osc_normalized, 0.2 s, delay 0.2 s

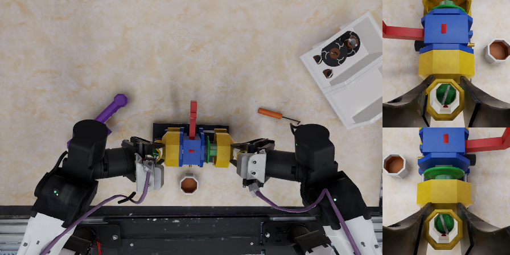R 263 -96 139, 4 86 -51, 100 -4 1, 35. L 268 78 141, 0 -87 -50, -100 1 -2, 35. Camera 401 23 783, -11 -3 -99, 0 -100 3

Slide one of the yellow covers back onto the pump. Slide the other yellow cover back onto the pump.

[-0.001, 0.003, -0.001, 0.000, 0.000, 0.000, 1.00, 0.000, 0.000, 0.000, 0.000, 0.000, 0.000, 1.00]
